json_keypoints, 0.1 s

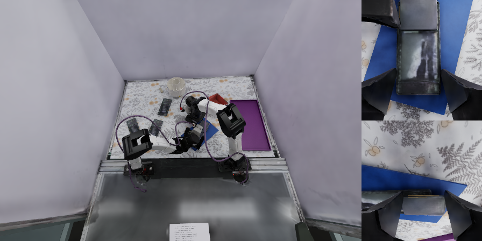R 308 -103 27, 9 11 -99, 82 -58 2, 69. L 189 -73 27, 66 -47 -59, -58 -81 -1, 76. Camera -179 -20 952, 49 4 -87, -3 -100 -6
{"right": {"points": [296.6, -115.9, 146.0, 271.7, -77.5, 26.5, 344.1, -128.9, 27.9]}, "left": {"points": [109.6, -16.9, 97.0, 161.2, -112.1, 26.4, 217.0, -33.8, 27.0]}}

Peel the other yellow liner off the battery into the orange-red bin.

{"right": {"points": [296.1, -116.6, 146.1, 274.8, -81.1, 26.9, 338.4, -126.9, 27.6]}, "left": {"points": [109.2, -16.2, 96.7, 165.2, -101.8, 23.4, 209.4, -40.6, 24.5]}}
